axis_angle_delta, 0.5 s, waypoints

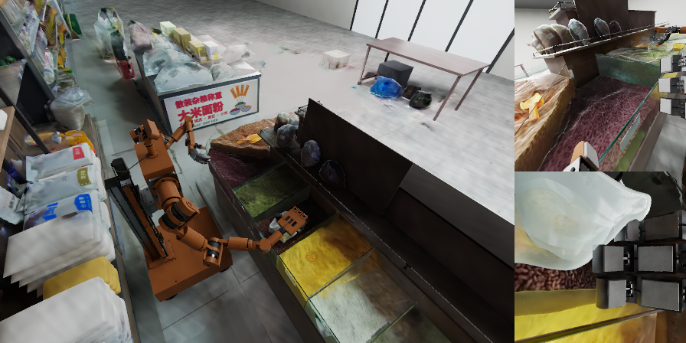R 689 -494 141, 10 19 -98, -79 61 4, 0, tips -141 -59 123, -116 -74 98, -72 -83 96, -53 -109 85. L 432 438 203, 93 2 -38, 14 -95 29, 121, tips -132 38 143, -216 178 107, -191 209 105, -161 233 94. Base. Head 0 41. Camera 29 -1208 1517, 35 63 -69, 87 -49 0

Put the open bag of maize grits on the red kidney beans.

right position: 0.1 -0.5 -2.1; rotation: 0.99 0.12 -0.06 5.6; thumb: 0.2 -0.3 -0.2; index: 0.2 0.3 -1.0; middle: 0.0 0.0 0.1; ring: -0.1 -0.1 0.1
left position: 0.0 0.0 0.0; index: 0.1 0.0 0.1; middle: 0.1 -0.1 0.1; ring: 0.0 0.0 0.0
base: 0.0 0.0 -0.1
